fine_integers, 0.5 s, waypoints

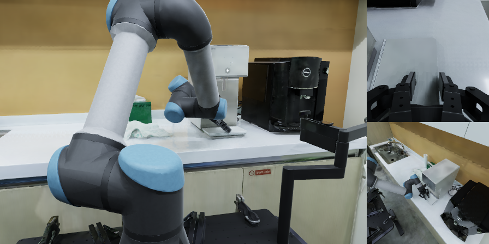R 596 -386 45, 3 -75 -67, -100 0 -4, 31. Camera -484 56 326, 95 -23 -22, -23 -97 0
59634,-38603,4502,17181,-17517,8145,3054

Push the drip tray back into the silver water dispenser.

61110,-38511,4297,17185,-17526,8097,0
